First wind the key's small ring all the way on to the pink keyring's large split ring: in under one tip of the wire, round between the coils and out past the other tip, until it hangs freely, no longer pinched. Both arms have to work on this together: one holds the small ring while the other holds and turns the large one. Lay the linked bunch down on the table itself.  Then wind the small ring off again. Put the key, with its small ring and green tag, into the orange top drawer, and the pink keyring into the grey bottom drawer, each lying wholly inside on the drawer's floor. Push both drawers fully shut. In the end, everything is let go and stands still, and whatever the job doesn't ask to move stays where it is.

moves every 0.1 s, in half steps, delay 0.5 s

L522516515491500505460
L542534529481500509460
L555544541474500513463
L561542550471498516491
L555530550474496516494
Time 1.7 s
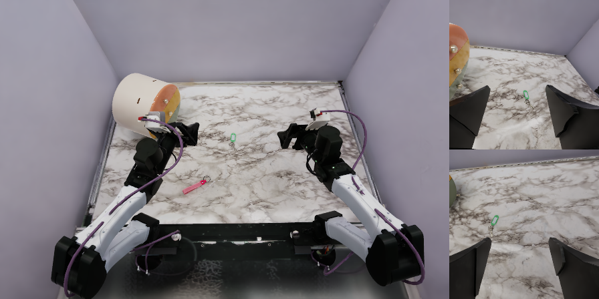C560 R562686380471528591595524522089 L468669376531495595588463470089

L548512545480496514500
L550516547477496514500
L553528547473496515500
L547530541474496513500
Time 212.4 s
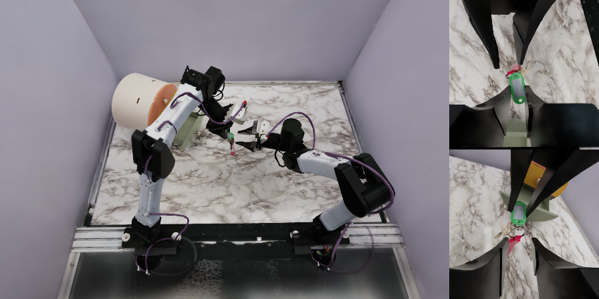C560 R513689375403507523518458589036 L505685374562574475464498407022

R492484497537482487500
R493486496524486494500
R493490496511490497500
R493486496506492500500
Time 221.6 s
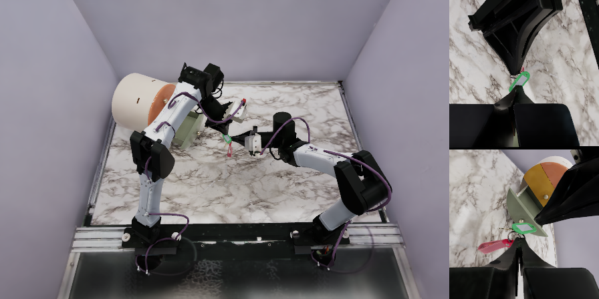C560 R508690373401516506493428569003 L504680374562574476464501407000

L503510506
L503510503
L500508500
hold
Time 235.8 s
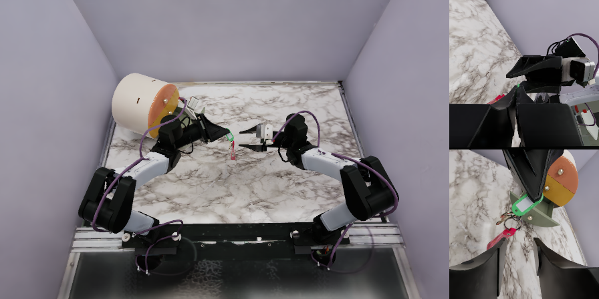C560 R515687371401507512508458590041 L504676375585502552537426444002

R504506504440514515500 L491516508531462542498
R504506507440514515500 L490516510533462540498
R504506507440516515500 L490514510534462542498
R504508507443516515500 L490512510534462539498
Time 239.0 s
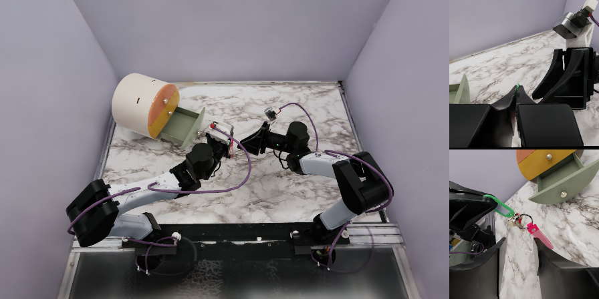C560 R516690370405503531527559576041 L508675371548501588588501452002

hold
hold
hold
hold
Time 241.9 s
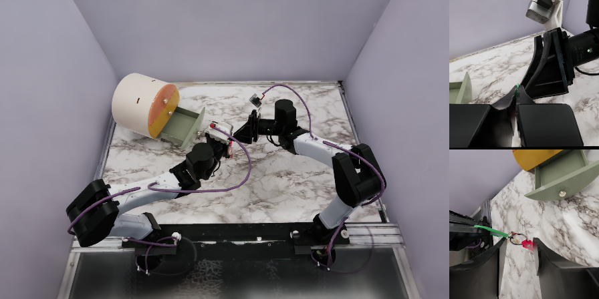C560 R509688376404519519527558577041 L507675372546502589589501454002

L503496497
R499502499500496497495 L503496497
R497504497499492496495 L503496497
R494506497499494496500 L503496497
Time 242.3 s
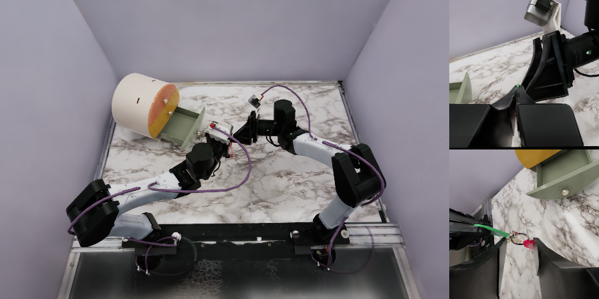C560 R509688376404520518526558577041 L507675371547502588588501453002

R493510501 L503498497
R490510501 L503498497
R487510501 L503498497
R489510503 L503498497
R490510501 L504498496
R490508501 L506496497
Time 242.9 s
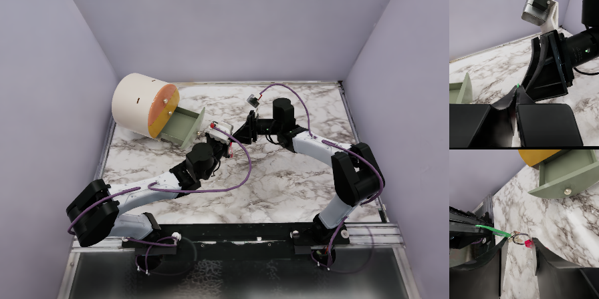C560 R508688376403520515524558578037 L507675372547502588588502453002

R490508501 L506496497
R490508501 L506496497
R492508500 L506496497
R492508500 L506496497
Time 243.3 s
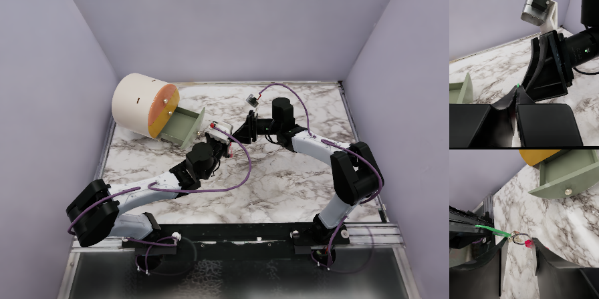C560 R508688376403520514523558578037 L506675372546502589589502454002

R493506501 L506496497
R493506501 L506496497
R493506501 L506496497
R493506501 L506496497
R493506501 L506496497
R493506501 L506496497
R493506501 L506496497
R493506501 L506496497
R493506501 L506496497
R493506501 L506496497
R497506500511500506500 L506496497
R499506499521500510500 L506496497
R501506499531498518500 L506496497
R506506497535498522500 L506496497
R501502501529500519500 L506498497
R498490504522502515500 L493510504498498507498
R496484507515504510500 L486514508497492508498
R494484506510504507500 L484516509497492511498
R494486503506504506500 L486516508497492511498
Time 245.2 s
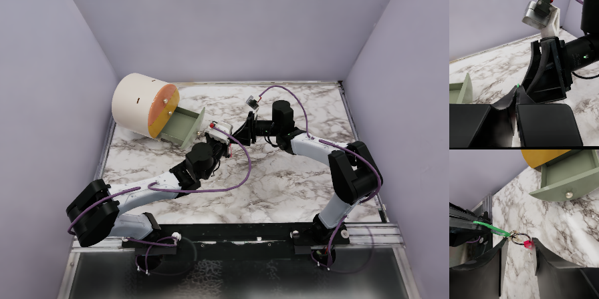C560 R507691375402515513519553583037 L508674371549499587587499451002

R497486503506504506500 L487516507497494511498
R501484504506504506500 L489514505497494508498
R503482506506506506500 L489512505497496508498
R503480506506506506500 L490510504497496506498
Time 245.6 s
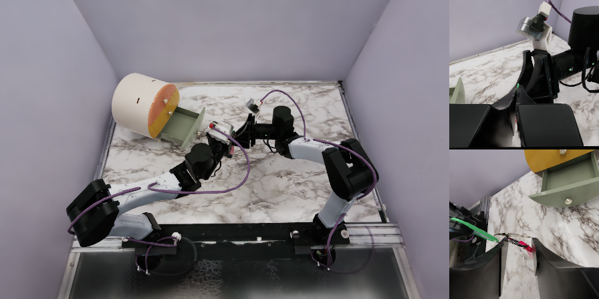C560 R506692375401510513516547587037 L509673370550498587587498450002

R504480507506506506500 L491510503498496504498
R506482506506506506500 L494510503
R507484507504506504500 L496510501
R506488506503504503500 L497510500
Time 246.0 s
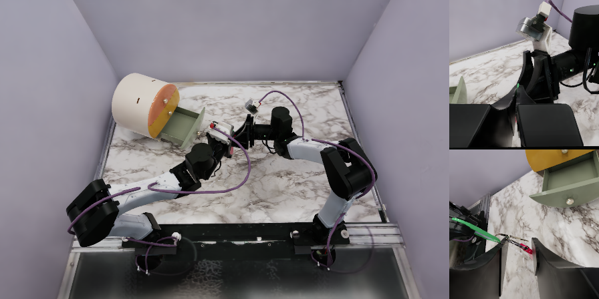C560 R505692375401510512516547587037 L509674371549499587587500451002

R506488506 L499510501
R503490503 L500508500
R501490501 L500508500
R503490500 L500508500
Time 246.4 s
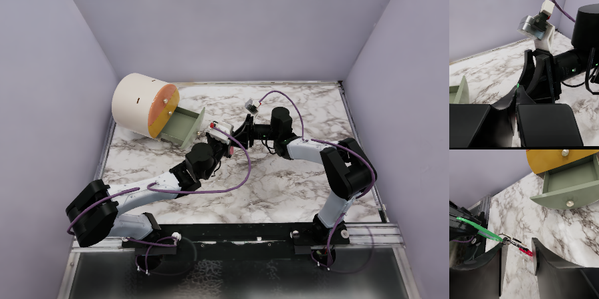C560 R505691375401509513515546587037 L508673371549500587587500451002

R503492500 L500508500
R503492500 L500508500
R501494501 L501508499
L501508499
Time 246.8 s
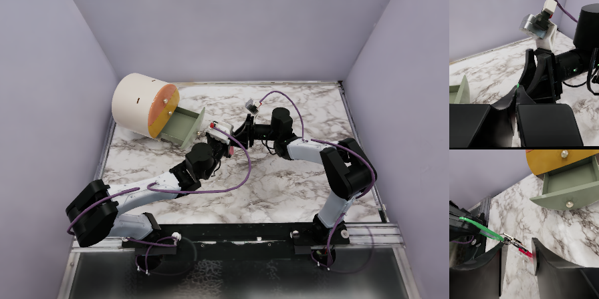C560 R505691375401508514516546587037 L508674371548500588588501452002

L503508497
L503508497
L501508499
L501508499
R510500499500500500507 L501508499
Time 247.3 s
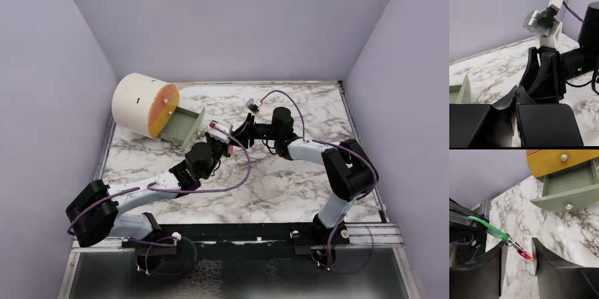C560 R505690375401508514516545588037 L507673371547500588588501453002

R521496496503500500507 L500508497
R528494495504500499505 L500506497
R530492491 L500504497
R526496489 L501496499
R517508489 L503488500
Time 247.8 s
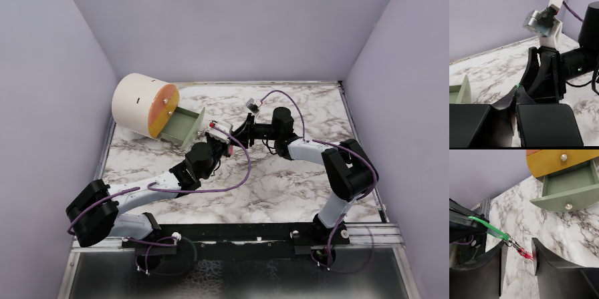C560 R505690375401508514516546588038 L507674372547499588588501453002

R515524486497494494500 L500472503506498492498
R515534483494494494500 L498462504507498490498
R519534482494492494500 L498462504507498490498
R519532479494492494500 L498464504507498490498
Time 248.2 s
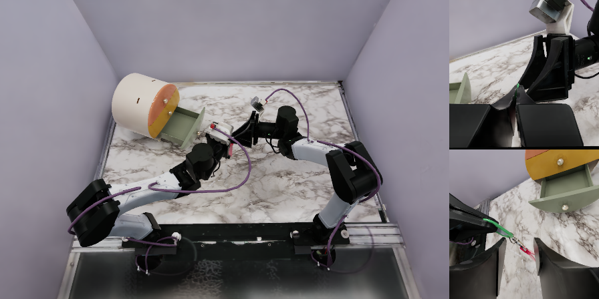C560 R509685376402505517518542589043 L507678371548505587587503451002

R513530479494492494500 L498464504507498490498
R508530479494492494500 L498466504507498490498
R503532480493492493500 L498470504506498492498
R503536480492492494500 L501478504504498496498
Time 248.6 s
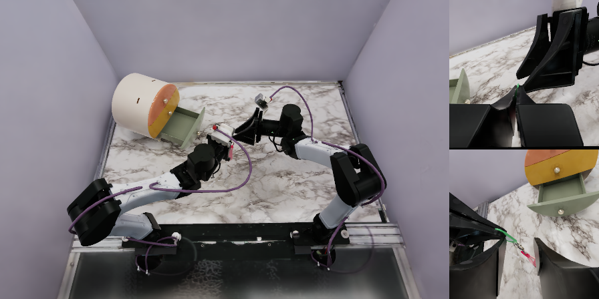C560 R511684377402505518518541589043 L507679371549506587587503451002

R503536480490494493500 L501488504
R503538480490494493500 L500496503
R502534484492494494500 L499504501
R500524489493496496500 L499508501
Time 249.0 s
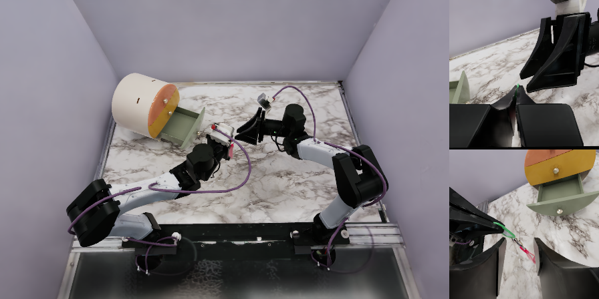C560 R513683377402504518518539590043 L507677371549502587587502451002

R500516494494498497500 L499508501
R500512497 L499508501
R499508499 L499508501
R500504500 L500506500
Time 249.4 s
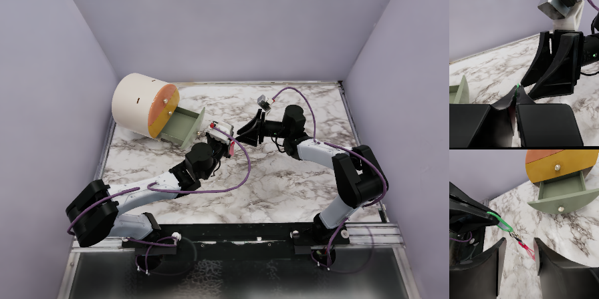C560 R513686375401506516517540590043 L508674371549500587587501451002

L500506500
L499506501
L500506500
L500506500
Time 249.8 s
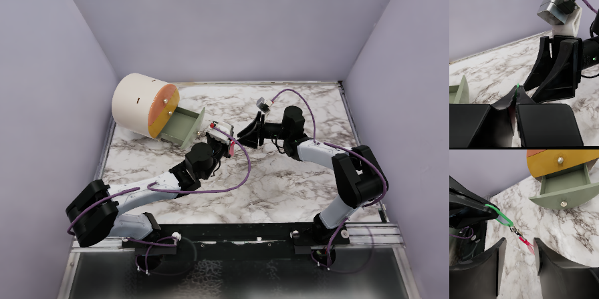C560 R513687374401507515517542589043 L508674371549500587587501451002

R497502497503508500492 L500506500
R499502493504516499492 L500506500
R497500489507522499484 L500506500
R496484493514528500484 L500506500
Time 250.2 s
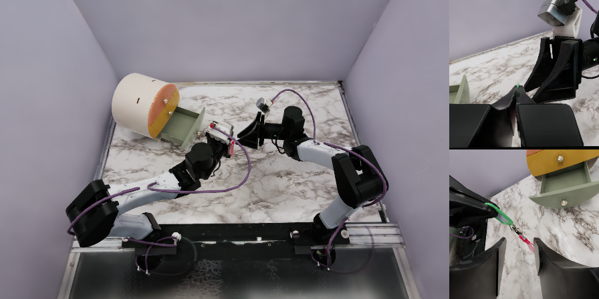C560 R513687374401507515517542589043 L508674371549500587587501451002

R494474497520530501484 L500504500
R496474501523532501490
R494478511518526502495
R490478518516520502500
R487478524514514503500
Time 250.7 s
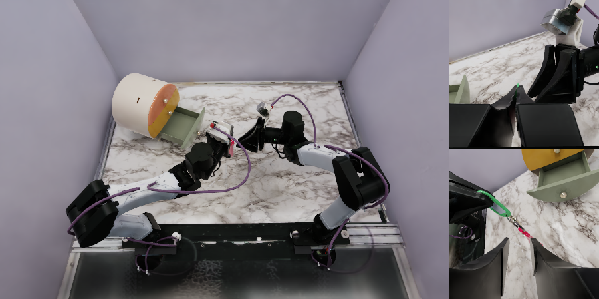C560 R514691371403511520523544587025 L508674371549500587587501451002

R485480522511510503500
R481480521510506505500
R480480522510506505500
R481478521510506505500
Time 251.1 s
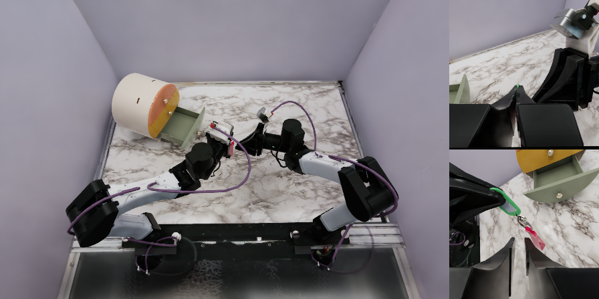C560 R513691369405511530532540586016 L508675371549501587587501451002

R484472521511504506500
R487466521514504506500
R488464522513504507500
R490466521513504507500
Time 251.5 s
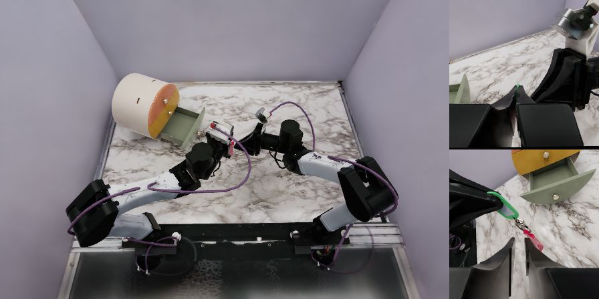C560 R512692370406512533535539585016 L508675371549501587587501451002

R490466521513504507500
R491470517511504506500
R493480510507502504500
R497492503
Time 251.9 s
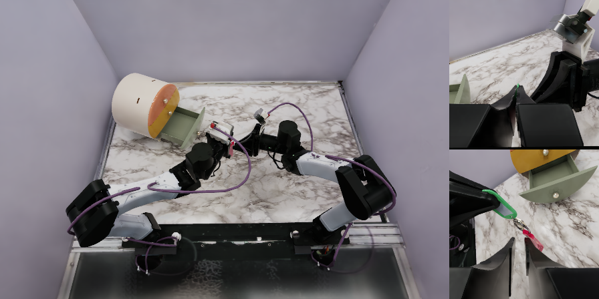C560 R511692370406513533535539585016 L508675371549501587587501451002

hold
hold
R501504499
R501504499
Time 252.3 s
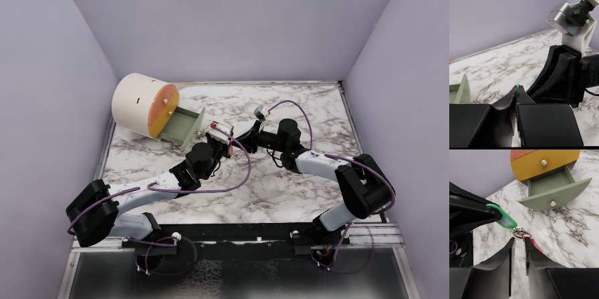C560 R510688372407508535535536587016 L508675371549501587587501451002

R501504499
R501504499
R501504499
R501504499
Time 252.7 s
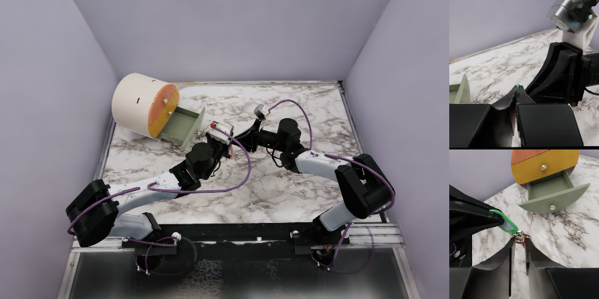C560 R509688373407507535535535587016 L508675371549501587587501451002

R501504499
R500504497
R504510499491502503500
R508514500486504508500
R508514500486504508500
R509512497490502507528
R509510497493502504528
R510506499497502503521
R509508497
R509510497
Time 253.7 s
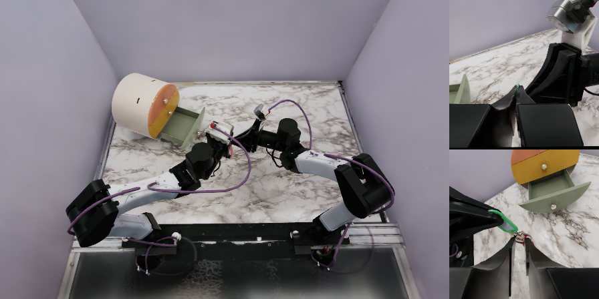C560 R509688373407507535535539585016 L508675371549501587587501451002

R509508497
R504504499
hold
hold
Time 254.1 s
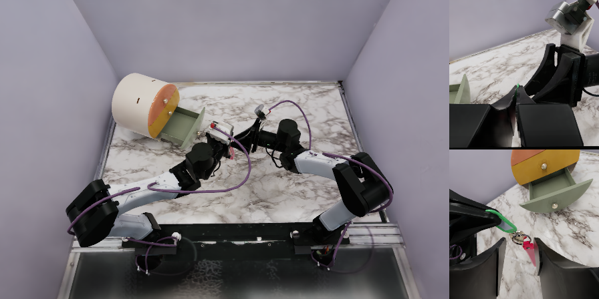C560 R509688373407506536535541584043 L508675371549501587587501451002

R496500501
R491500503
R487502504
R484500504
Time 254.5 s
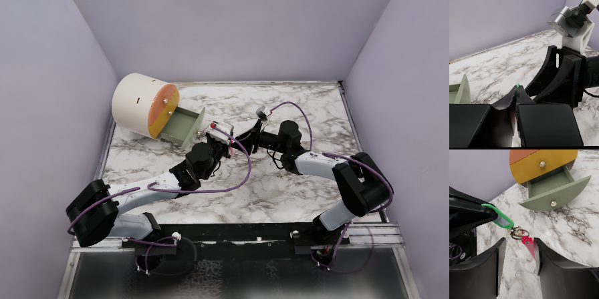C560 R510690372407506536536542584043 L508675371549501587587501451002

R481496507
R481490509
R481486509
R483482508
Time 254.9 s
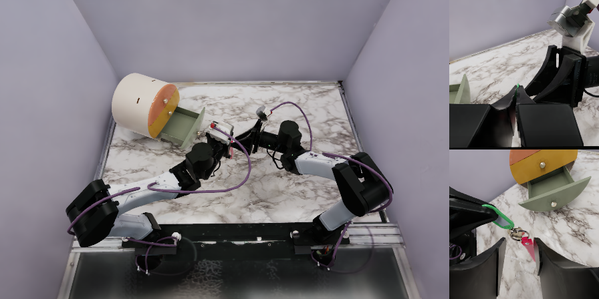C560 R510690373407506536536542583043 L508675371549501587587501451002

R486478508506500503500
R486476508506500503500
R487478510506500503500
R488478508506500503500
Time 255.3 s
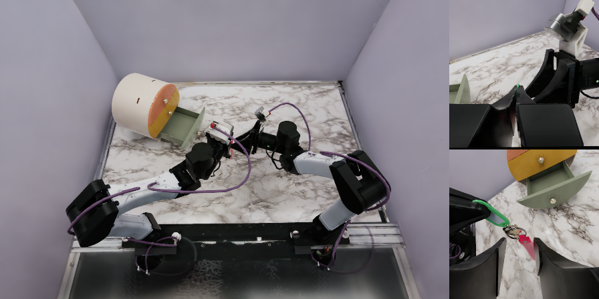C560 R510693373407508536536543583043 L508675371549501587587501451002

R490482507
R494490503
R497496503
hold
hold
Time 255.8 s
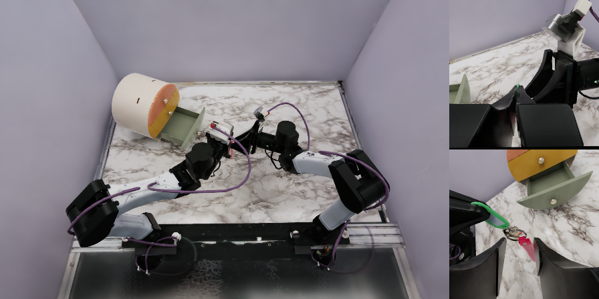C560 R509691373407507536536542583043 L508675371549501587587501451002

hold
hold
hold
hold
